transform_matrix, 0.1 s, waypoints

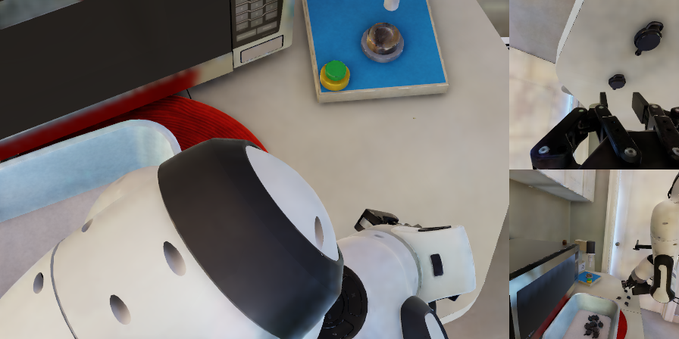R 467 -226 38, 32 -55 -77, 85 52 -1, 37. Camera 162 90 954, 45 -14 -88, -31 -95 0
matrix: -0.407 0.854 0.324 0.467 0.652 0.520 -0.552 -0.226 -0.640 -0.014 -0.768 0.038; gripper: 0.037

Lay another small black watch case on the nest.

matrix: -0.408 0.848 0.338 0.473 0.649 0.530 -0.545 -0.233 -0.641 -0.003 -0.767 0.020; gripper: 0.038
